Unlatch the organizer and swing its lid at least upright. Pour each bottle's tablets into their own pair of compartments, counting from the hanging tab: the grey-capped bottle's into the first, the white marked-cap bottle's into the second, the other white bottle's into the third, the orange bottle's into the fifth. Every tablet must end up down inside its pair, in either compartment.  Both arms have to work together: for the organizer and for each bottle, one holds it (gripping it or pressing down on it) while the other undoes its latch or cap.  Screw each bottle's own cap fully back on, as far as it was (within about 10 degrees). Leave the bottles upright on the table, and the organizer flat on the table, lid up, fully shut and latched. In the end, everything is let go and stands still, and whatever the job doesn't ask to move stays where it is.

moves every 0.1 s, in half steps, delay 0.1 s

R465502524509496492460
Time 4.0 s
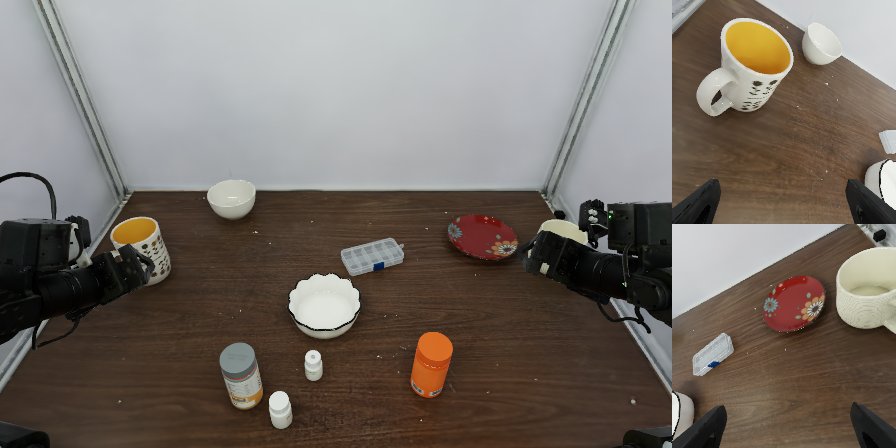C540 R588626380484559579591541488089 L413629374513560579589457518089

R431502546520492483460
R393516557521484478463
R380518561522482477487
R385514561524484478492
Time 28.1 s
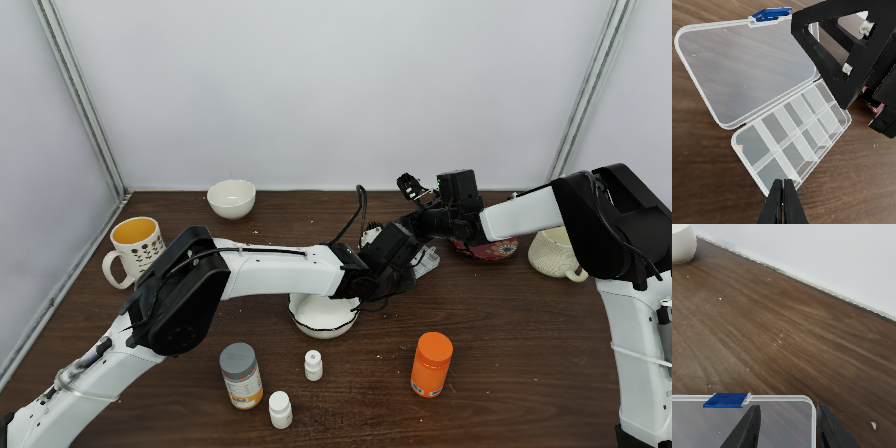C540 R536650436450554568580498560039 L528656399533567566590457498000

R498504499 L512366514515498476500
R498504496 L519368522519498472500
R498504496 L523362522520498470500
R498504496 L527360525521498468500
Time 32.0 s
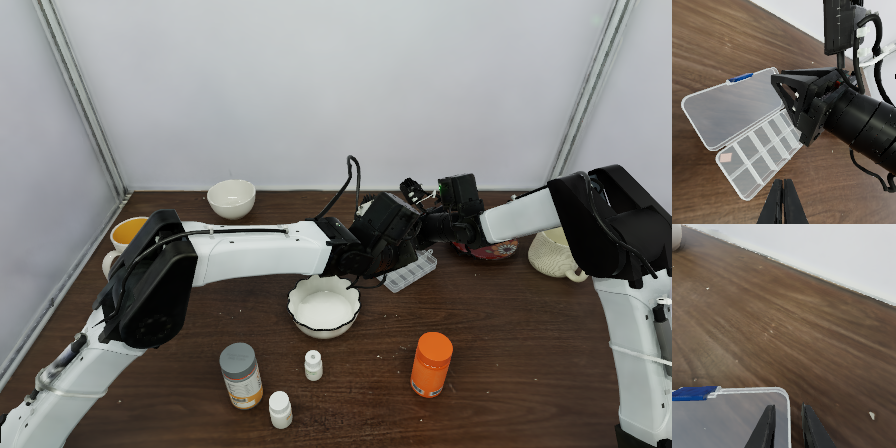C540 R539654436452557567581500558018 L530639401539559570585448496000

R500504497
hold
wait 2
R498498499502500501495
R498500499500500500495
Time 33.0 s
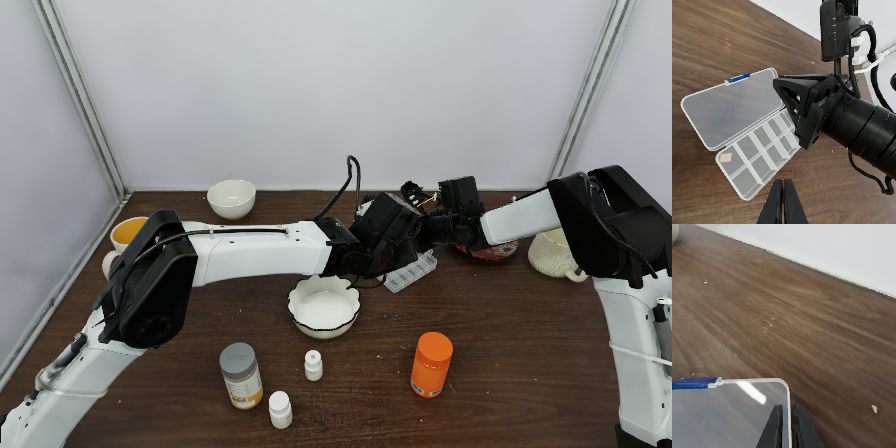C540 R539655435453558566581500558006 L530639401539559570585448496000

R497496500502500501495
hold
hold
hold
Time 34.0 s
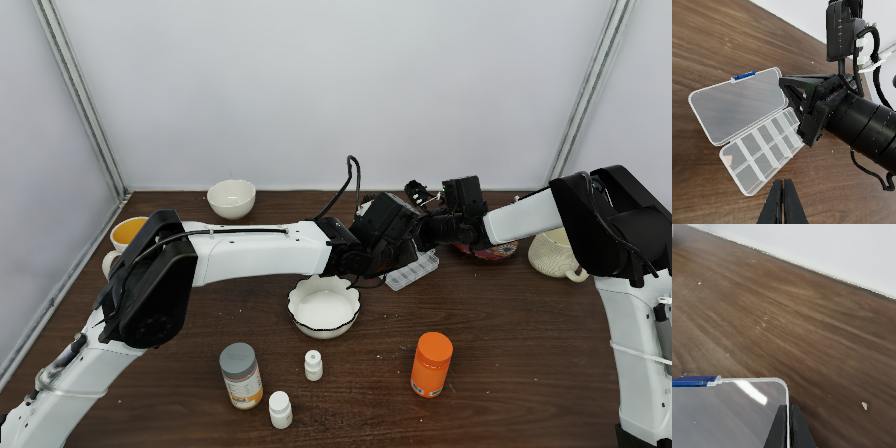C540 R543655437453557567583501556001 L530639401539559570585448496000

R528494536
R517496525500494497500
R503496512500492497500
R492496504500492497500
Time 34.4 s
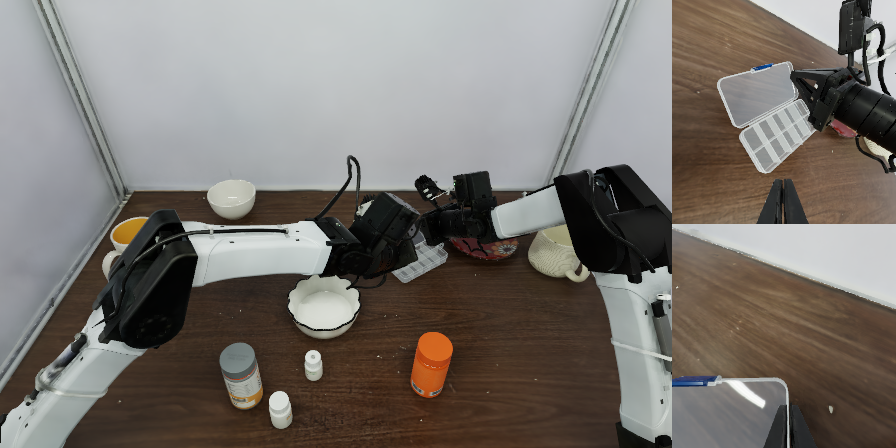C540 R548655441454557569584501555001 L530639401539559570585448496000

R492496504500492497500
R490496503500492497500
R490496503500492497500
R492496501498494499500
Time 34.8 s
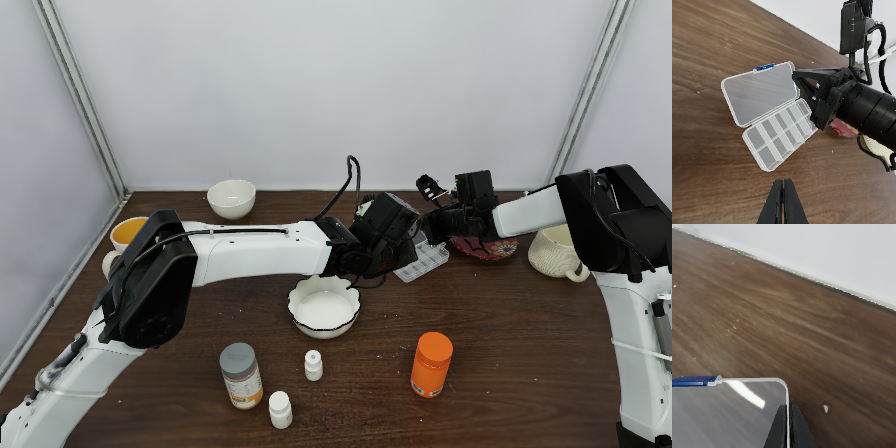C540 R548655442454557568583500556001 L530639401539559570585448496000

R494496501
R496496499
R497494500
R499494502
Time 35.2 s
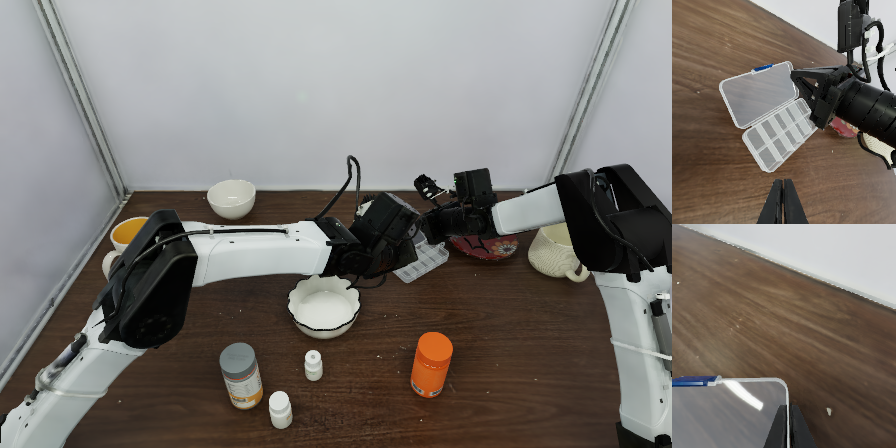C540 R547656441453558566582500558001 L530639401539559570585448496000

R499494502
R499494502
R499496502
R499496502
R499494502
R499496502
R499496502
R499496502502500501515 L512468497500508487500
R500496503502500501515 L526434492499514474500
R503468500506500502512 L524434508487516453500
R505440496510502503500 L515436531473514435500
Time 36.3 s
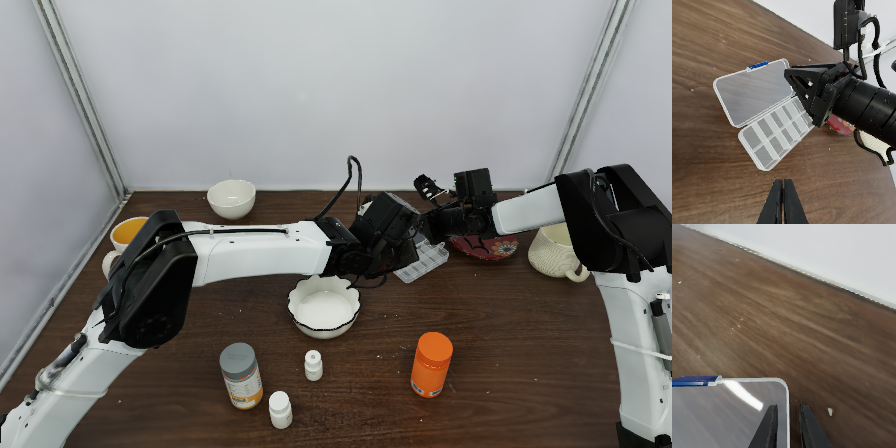C540 R547656441453558566581500558015 L533639400545559568583444493000

R512424481507502500500 L500442550463510423500
R516408465507504498500 L492448561458508416500
R514414418494502491500 L491456556454508414500
R509440377480500483500 L501460543454510414500
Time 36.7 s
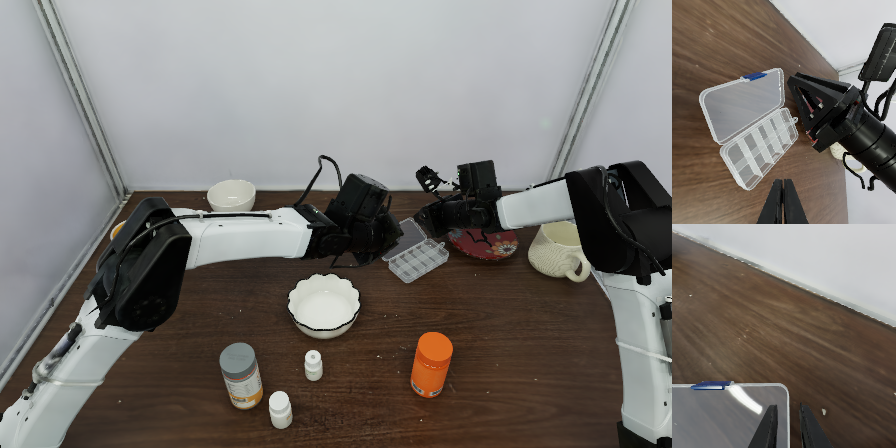C540 R548647440452556568581499558015 L529638411559554560564424506000

R503472348468498476500 L505466534456510422540
R497492333463498473500 L506480529458508429540
R500506328460498470540 L507502518464508448540
R509510327458498466540 L504526511469506462540
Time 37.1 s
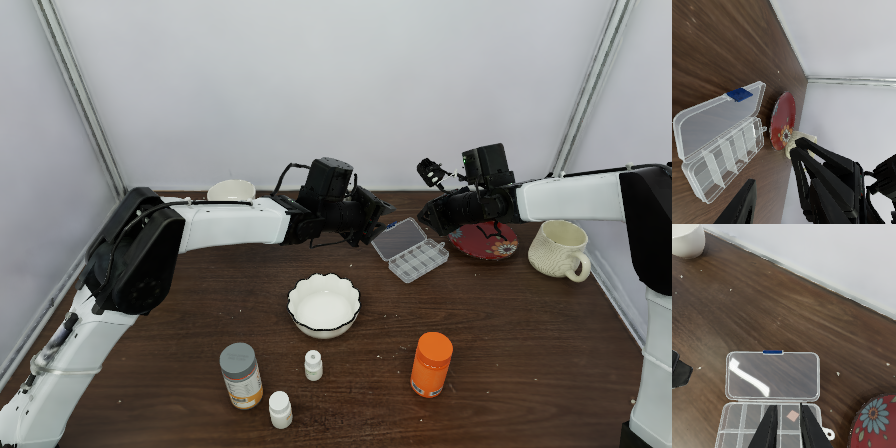C540 R544636419454565560579499561029 L526632421576539552531408524042

R515508329458500466540 L508530496478508476540
R520508328458502466521 L510518490485508484528
R521510324457502468515 L510508487493508490508
R524512323455502467500 L506508489495506494500
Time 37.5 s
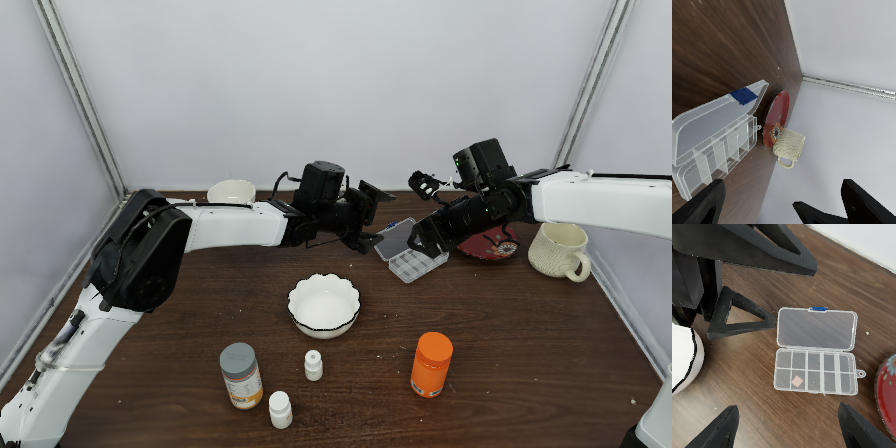C540 R541631400458576550576499565073 L526635422579537549524408531084

R526512325456504465500 L504510491496506495500
R529512327456504465500 L504512491496506495500
R529506330459504465500 L503512492497506498500
R528496334461504466500 L502514494
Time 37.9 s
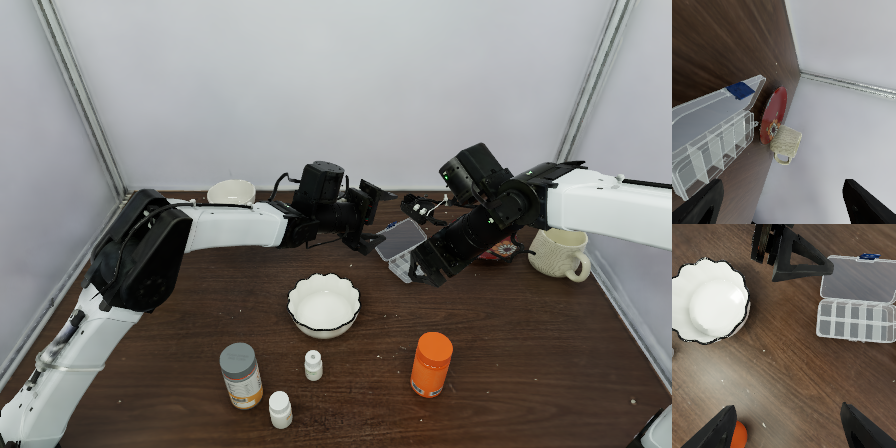C540 R539629374467589532573503568074 L527635421581536547522408532085

R520484346465504469500 L500510497
R512472357470506473500 L498508499
R512498390474508471500 L497506500
R516528418472510467500 L498504503
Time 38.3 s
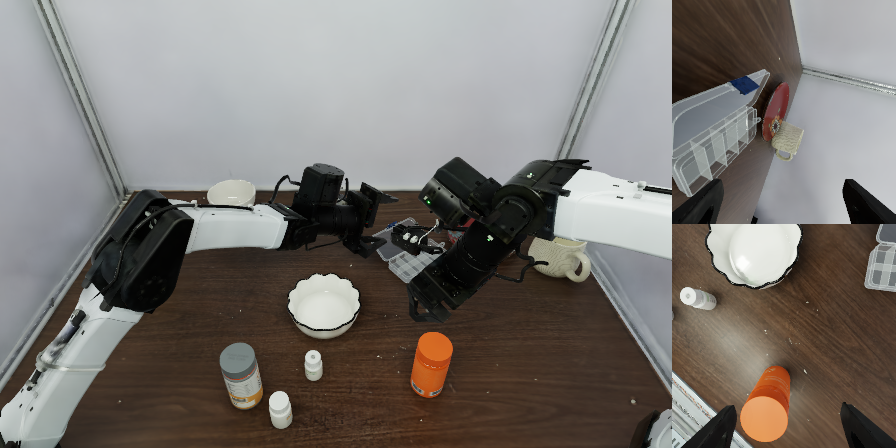C540 R535625353474595518571506570074 L527636420582536545522408533085

R525542449478510466500 L498502503
R525546469481510468500
R527532480489506474500
R525516486495504484500
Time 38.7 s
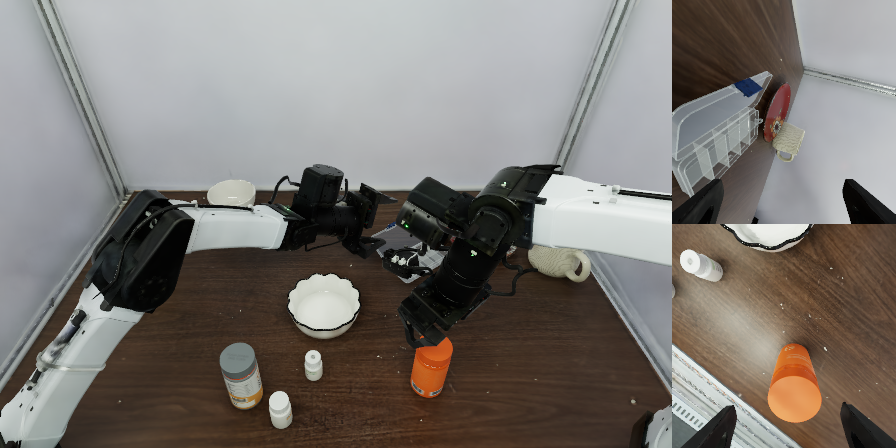C540 R535630347484598509573506568074 L527636420581536545522408533085

R523506492498504486500
R522506494500502487500
R522506494500502487500
R523508492500502487500
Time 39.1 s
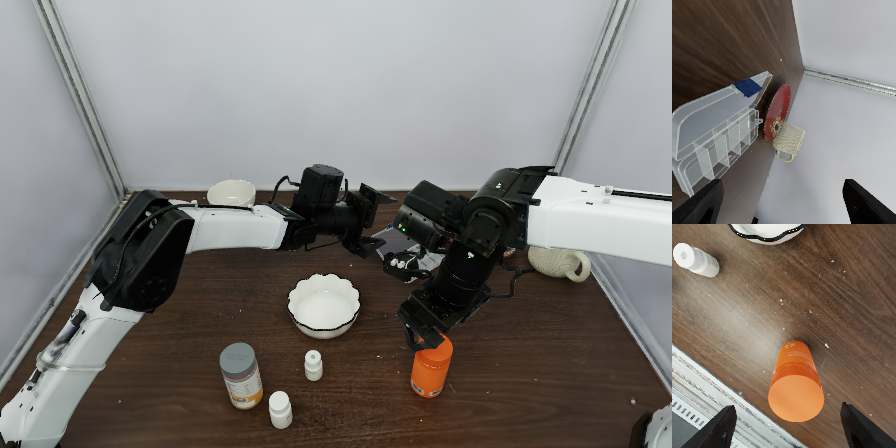C540 R535630347485599508574506567074 L527636420581536545522408533085

R520506493498502489500
R516506495499502492500
R510504497499502494500
R506504499
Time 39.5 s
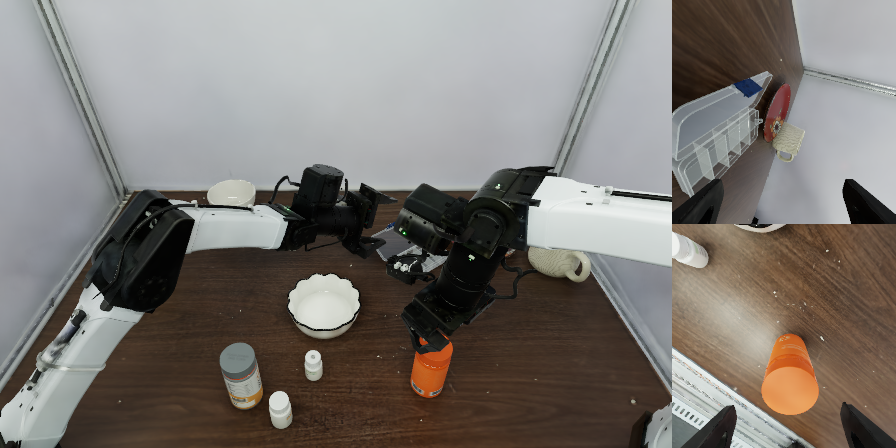C540 R538631346489599508575502566074 L527636420581536545522408533085

hold
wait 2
R498520499495500494500
R501538498490500487500
R501554498486500482500
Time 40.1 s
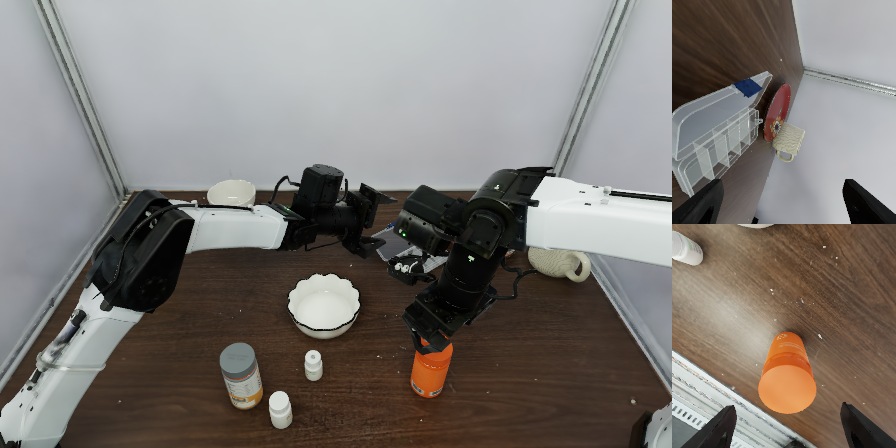C540 R538633346492599507575501566074 L527636420581536545522408533085

R502558497484500481500
R501536498490500490500
R498514499495500496500
hold
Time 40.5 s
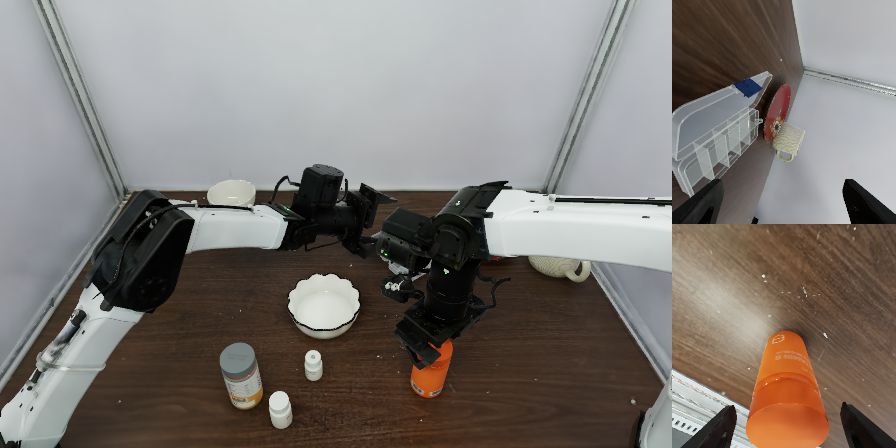C540 R538640346501600500575499566074 L527636420581536545522408533085

R497496500
R497496500
R497496500
R497496500
hold
R497496500500500503460
R497496500500500503460
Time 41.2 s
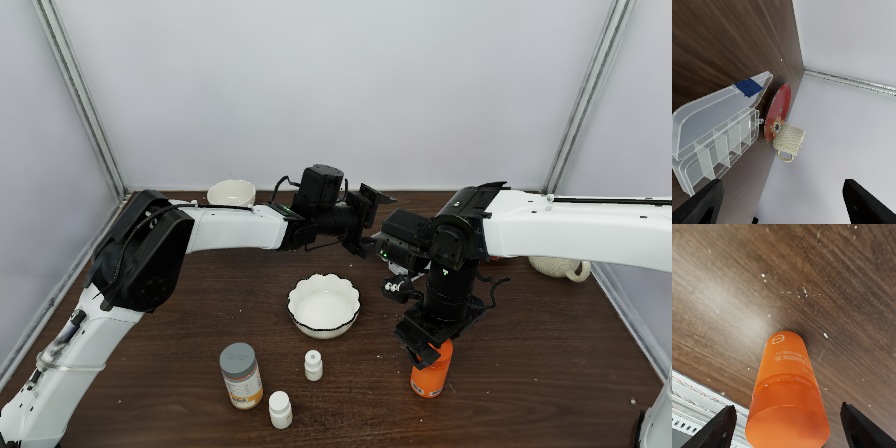C540 R538640346501600500575499566061 L527636420581536545523408533085

R497498500500500503460
R497498500500500503460
R500498500500500500460
R500498500500500500460
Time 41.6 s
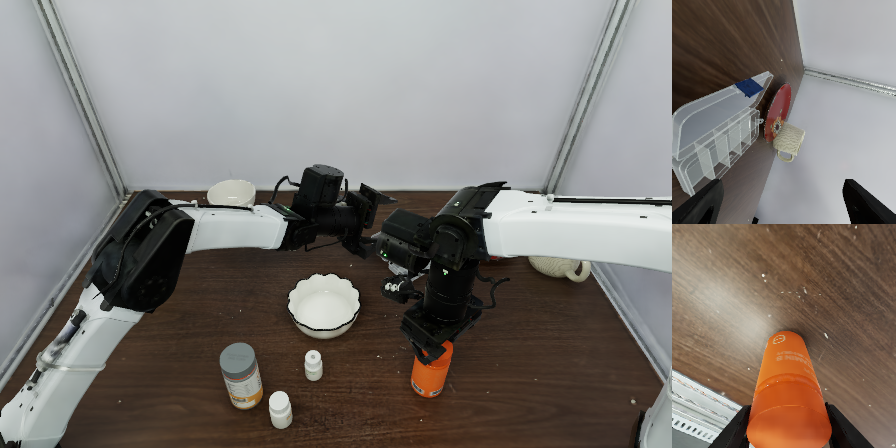C540 R538640346501600500575499566050 L527636420581537545523408533085

R500466500507500510490
R499434502516500522490
R504400518528500533490
R511380533535502541490
R525378563539506544490
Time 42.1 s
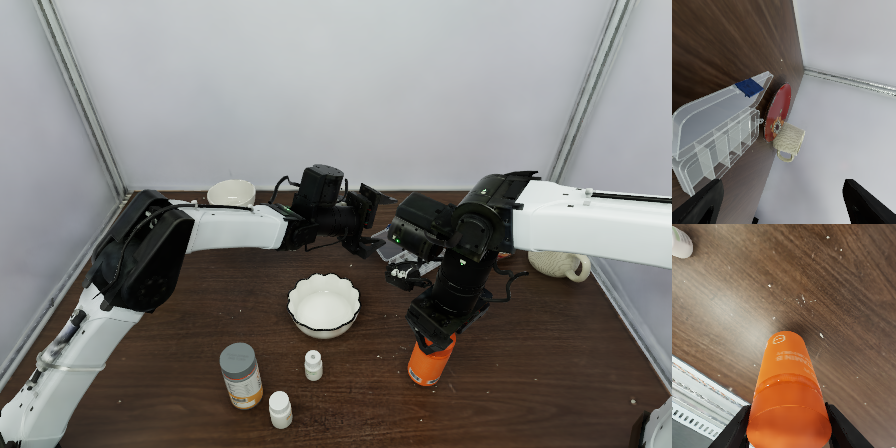C540 R538628346488599510575503566050 L527636420581536545523408533085

R532384591544508545490
R531384613553508547490
R527380622559504549490
R521382623566502552490
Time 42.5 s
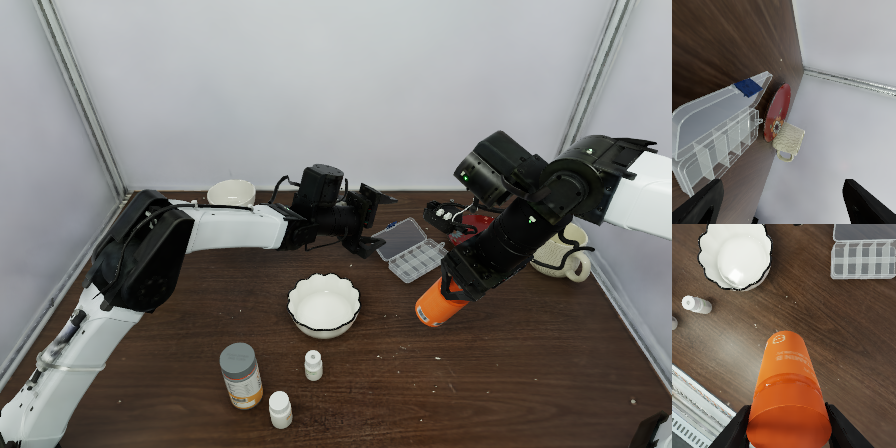C540 R547612360470589533581506559050 L527636420581536545523408533085

R520384624571502552490
R519394622573502552490
R515400618576502549490
R508408613579504548490
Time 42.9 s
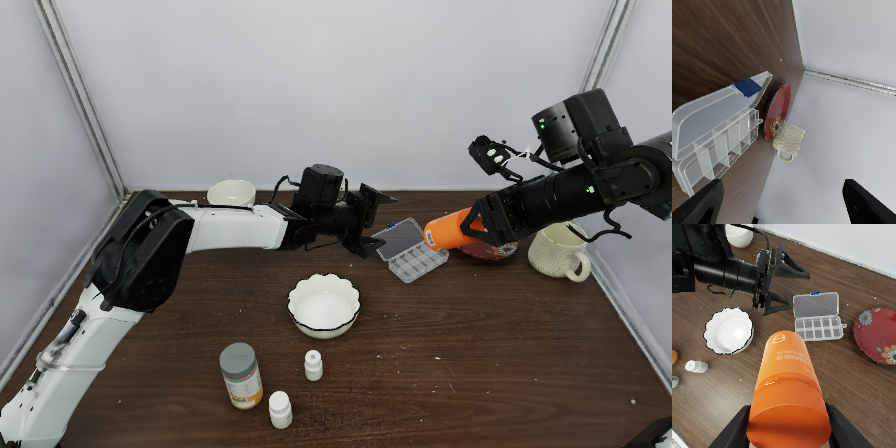C540 R554598377455566560584508554050 L527636420581536545523408533085

R506406609580506550490
R503408600585508550490
R505404594588510556490
R503410580590512560490
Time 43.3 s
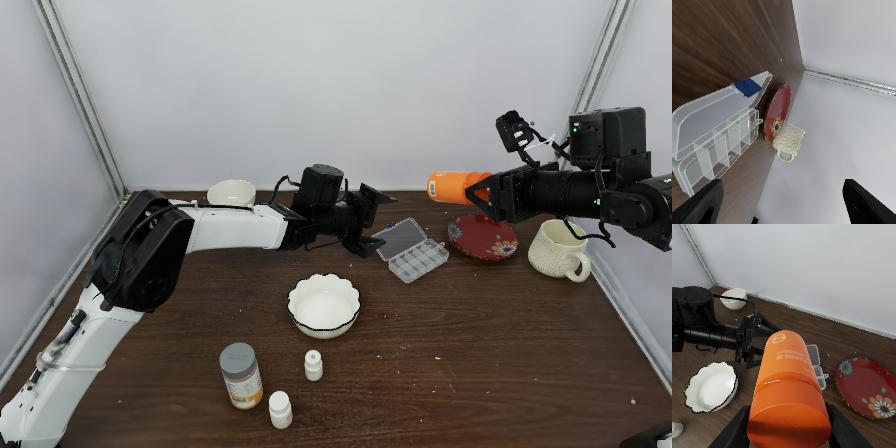C540 R557593391450536578586508551050 L527636420581536545523408533085

R506412569591514562490
R502428561591514565490
R507450555592518568490
R490526560571516562490
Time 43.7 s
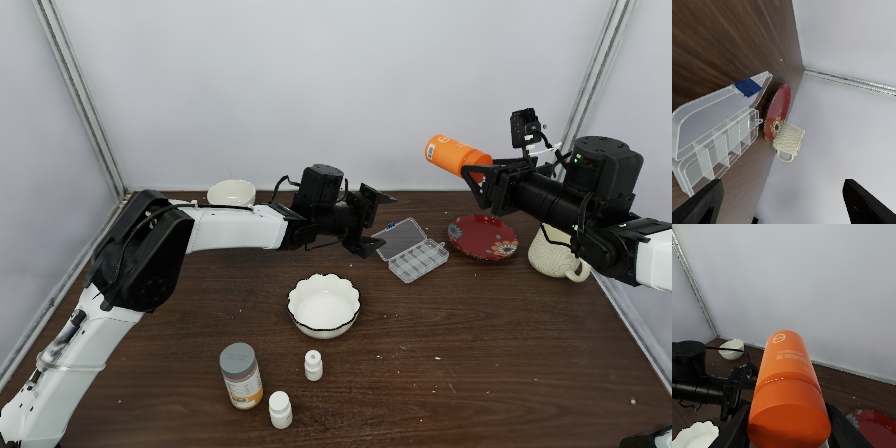C540 R556591401450504586586512550050 L527636420581536545523408533085

R474592565553516557490
R475582544521504586490
R482560521494490615490
R498512496475480641490
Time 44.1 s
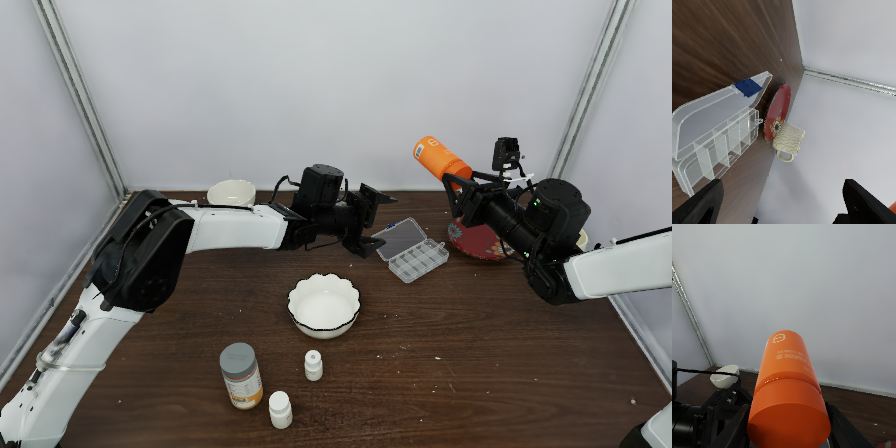C540 R551609411454490588583530547050 L527636420581536545523408533085

R513450482467474655490
R517428480460474657490
R511456486448468653490
R512516481444478608490
